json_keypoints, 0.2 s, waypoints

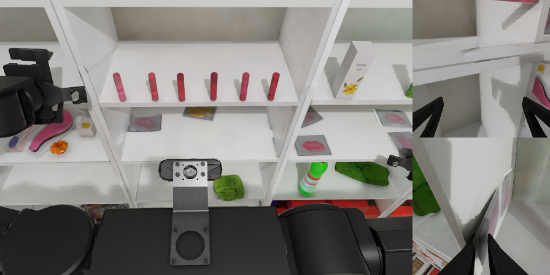R 377 -674 15, 86 -19 -47, 45 -11 88, 15. L 338 294 338, 93 -3 -36, -36 3 -93, 99. Camera -144 -15 715, 65 -2 -76, -2 -100 1
{"right": {"points": [273.5, -650.4, 70.8, 369.3, -671.6, -0.4, 384.9, -675.5, 30.1]}, "left": {"points": [225.6, 297.1, 381.1, 316.3, 295.6, 282.4, 358.9, 292.4, 393.9]}}

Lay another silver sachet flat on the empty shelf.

{"right": {"points": [265.3, -650.8, 88.4, 353.8, -671.0, 7.1, 375.5, -676.0, 42.9]}, "left": {"points": [225.6, 297.1, 381.1, 316.3, 295.6, 282.5, 358.9, 292.4, 393.9]}}
